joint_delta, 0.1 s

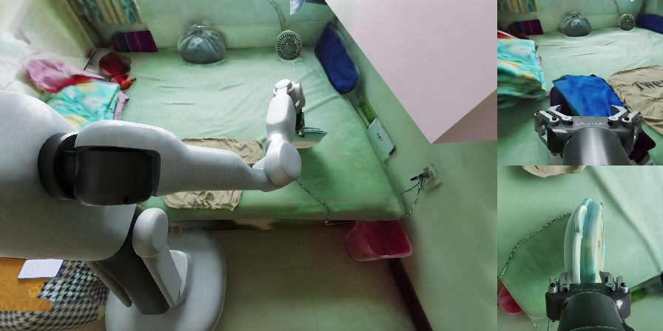R joints -29 41 12 60 -63 -2 -70, 516 -672 213, 20 -45 -87, 96 -9 27, 63. L joints 117 -45 -40 -115 -36 0 3, 307 317 202, 79 -24 -57, -29 -96 0, 101. Camera -171 -405 958, 55 0 -84, 0 -100 0

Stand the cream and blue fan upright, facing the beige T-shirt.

R472494517505518515555515
